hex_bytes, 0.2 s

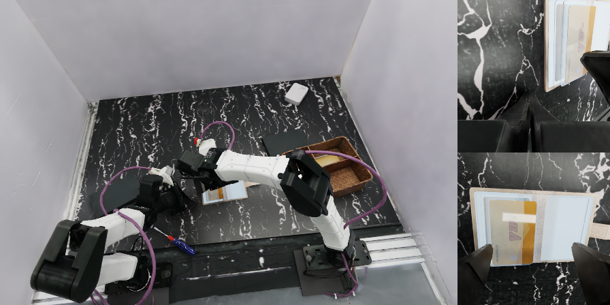R -55 832 410, 2 86 51, 95 -17 25, 89. L -147 876 351, 53 66 54, 74 -67 9, 0. Camera 891, -2 84 54, 100 2 0

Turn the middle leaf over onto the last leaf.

8008037F98008008000697E980B82380E7FE804FFF
